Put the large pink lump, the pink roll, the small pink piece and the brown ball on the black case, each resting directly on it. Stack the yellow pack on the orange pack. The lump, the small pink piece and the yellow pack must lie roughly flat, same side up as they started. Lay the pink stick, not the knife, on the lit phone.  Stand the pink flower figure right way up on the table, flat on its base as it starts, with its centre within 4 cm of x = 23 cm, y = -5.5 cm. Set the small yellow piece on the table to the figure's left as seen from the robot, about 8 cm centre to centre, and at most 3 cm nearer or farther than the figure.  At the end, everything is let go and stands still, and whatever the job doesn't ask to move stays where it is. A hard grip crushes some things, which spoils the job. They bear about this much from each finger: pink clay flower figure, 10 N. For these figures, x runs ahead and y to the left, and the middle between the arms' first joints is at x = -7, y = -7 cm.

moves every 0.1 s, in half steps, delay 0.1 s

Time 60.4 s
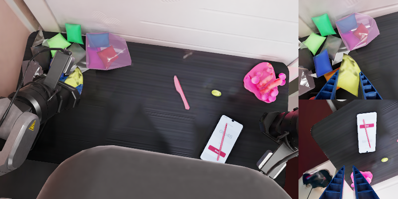C579 R574706268497600502418496557016e611604220 L445722306523581554593498463041e411653209

L463516498500486500490
L484528499500492500490
L498528498e495498505
L502522500e489498508
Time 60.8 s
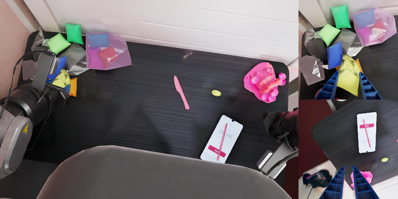C579 R574706268497600502418496557016e611604220 L440727306519581556596498471041e412653206

L500514502
L500512502
L500506502
hold
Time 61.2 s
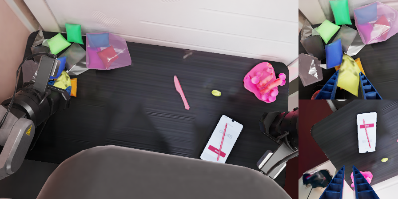C579 R574706268497600502418496557016e611604220 L440729306519581556596498471041e411653207

hold
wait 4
L502500500500500500525
L502498500500500500525
L500480500500500500521
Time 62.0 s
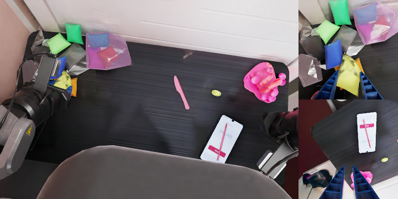C579 R574706268497600502418496557016e611604220 L440729306519581556595498470061e410653207

L500460500
L497424494510500498500
L498396488517500495500
L500402464525498492500
